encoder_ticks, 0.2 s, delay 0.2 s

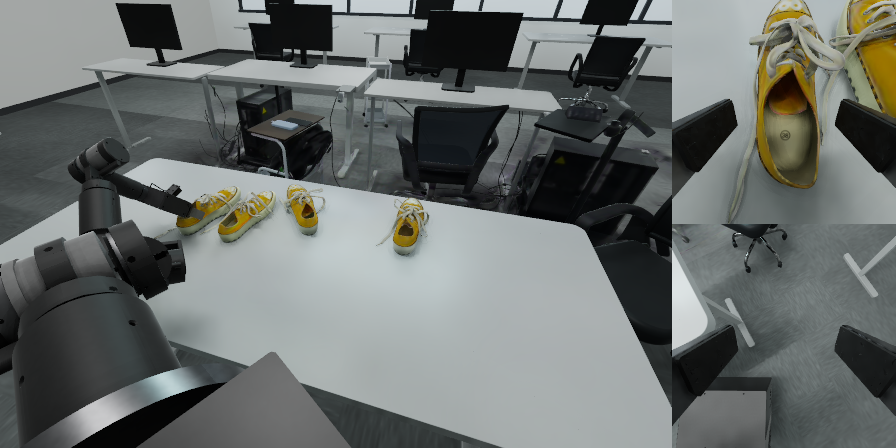R joints 144 -78 60 99 23 -113 -147, 570 -385 127, 50 0 -86, 0 -100 0, 86. L joints -90 -40 18 -66 -46 85 45, 309 936 62, 62 24 -75, 36 -93 0, 86. Torso joints 503. Base. Head 49 38. Camera 121 58 610, 53 60 -61, 75 -66 0
3682,1160,2734,3170,2310,766,381,86,1026,1589,2257,1293,1523,3018,2561,86,503,0,0,2048,2603,2479

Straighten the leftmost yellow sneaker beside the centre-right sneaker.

3682,1160,2734,3170,2310,766,381,86,1022,1562,2273,1334,1521,2960,2597,46,503,0,0,2048,2603,2479
